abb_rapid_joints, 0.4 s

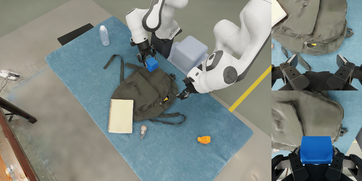R joints 10 -9 10 -154 65 141 15, 384 -26 170, 3 59 -80, -100 7 1, 60. L joints -8 -18 20 -151 -25 131 65, 408 262 217, 7 -41 -91, -99 -16 -1, 85. Camera 907 426 1093, -30 -35 -89, -75 66 0
T_ROB_R: MoveAbsJ [9.9,-8.8,10.1,-153.6,65.5,141.4,15.2], vmax, fine, tool0;
T_ROB_R: g_MoveTo 60.2;
T_ROB_L: MoveAbsJ [-7.7,-18.0,20.1,-151.2,-24.8,131.1,64.6], vmax, fine, tool0;
T_ROB_L: g_MoveTo 84.7;

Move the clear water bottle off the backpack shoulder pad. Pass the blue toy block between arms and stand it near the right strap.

T_ROB_R: MoveAbsJ [5.5,-14.7,4.7,-159.7,64.7,138.3,10.1], vmax, fine, tool0;
T_ROB_R: g_MoveTo 20.3;
T_ROB_L: MoveAbsJ [-4.8,-12.7,16.9,-147.1,-15.3,134.5,53.8], vmax, fine, tool0;
T_ROB_L: g_MoveTo 84.9;
